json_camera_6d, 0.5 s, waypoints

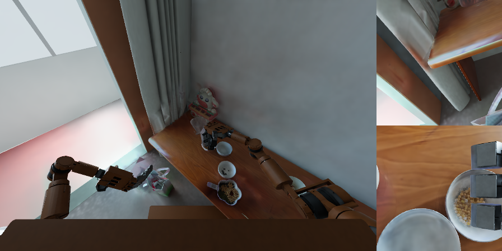R 146 148 880, -4 97 23, -22 21 -95, 52, tips -134 -49 134, -150 -108 130, -129 -137 127, -105 -163 118. L -397 261 804, -31 -49 81, 95 -23 23, 121, tips -131 38 143, -216 178 107, -191 209 105, -162 233 93. Base. Camera 880, 0 -68 -73
{"right": {"position": [0.146, 0.148, 0.880], "rotation": [0.974, 0.089, -0.207, -0.222, 0.212, -0.952], "gripper": 0.052, "thumb": [-0.134, -0.049, 0.134], "index": [-0.150, -0.108, 0.130], "middle": [-0.129, -0.137, 0.127], "ring": [-0.105, -0.163, 0.118]}, "left": {"position": [-0.397, 0.261, 0.804], "rotation": [-0.070, -0.839, -0.540, 0.947, -0.226, 0.229], "gripper": 0.121, "thumb": [-0.131, 0.038, 0.143], "index": [-0.216, 0.178, 0.107], "middle": [-0.191, 0.209, 0.105], "ring": [-0.162, 0.233, 0.093]}, "base": [0.000, 0.000, 0.000]}

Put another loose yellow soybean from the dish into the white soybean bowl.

{"right": {"position": [0.143, 0.140, 0.896], "rotation": [0.970, 0.112, -0.218, -0.237, 0.203, -0.950], "gripper": 0.051, "thumb": [-0.133, -0.049, 0.134], "index": [-0.150, -0.108, 0.130], "middle": [-0.129, -0.136, 0.125], "ring": [-0.105, -0.163, 0.117]}, "left": {"position": [-0.397, 0.261, 0.805], "rotation": [-0.070, -0.838, -0.541, 0.947, -0.226, 0.229], "gripper": 0.121, "thumb": [-0.132, 0.038, 0.143], "index": [-0.216, 0.178, 0.107], "middle": [-0.191, 0.209, 0.105], "ring": [-0.161, 0.232, 0.094]}, "base": [0.000, 0.000, -0.001]}
